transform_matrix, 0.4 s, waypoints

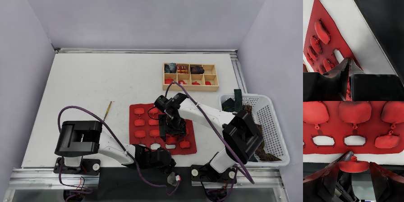R 134 -111 78, -1 0 -100, 12 -99 0, 53. L 79 -105 17, 26 -66 -70, -59 47 -66, 0. Camera -184 -25 944, 51 1 -86, 5 -100 1
right matrix: 0.993 0.121 -0.009 0.134 0.121 -0.993 0.001 -0.111 -0.009 -0.002 -1.000 0.078; gripper: 0.053
left matrix: -0.764 -0.591 0.260 0.079 -0.587 0.468 -0.661 -0.105 0.269 -0.657 -0.704 0.017; gripper: 0.000

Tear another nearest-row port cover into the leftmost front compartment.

right matrix: 0.992 0.122 -0.011 0.174 0.122 -0.993 -0.002 -0.109 -0.011 0.001 -1.000 0.088; gripper: 0.040
left matrix: -0.765 -0.595 0.247 0.078 -0.606 0.535 -0.588 -0.091 0.218 -0.599 -0.770 0.001
